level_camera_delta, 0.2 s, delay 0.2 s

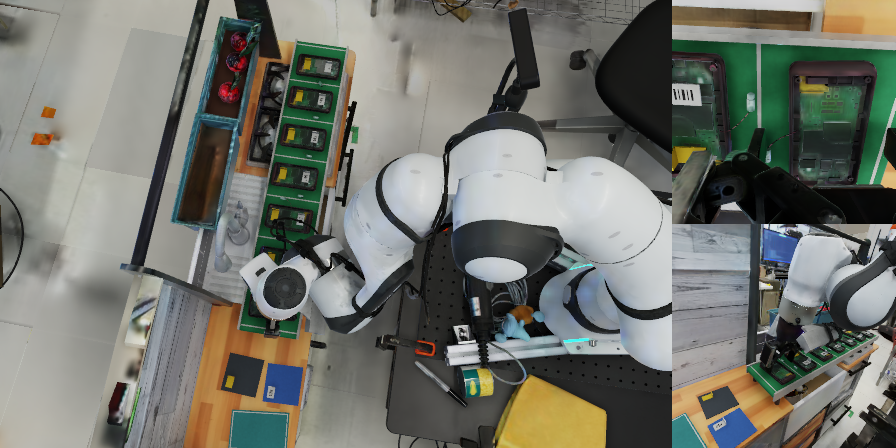R -137 1202 120, -15 99 2, -11 1 -99, 87. Camera 1291, 0 97 25, 100 0 0

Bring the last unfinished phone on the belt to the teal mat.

R498512498499499502493
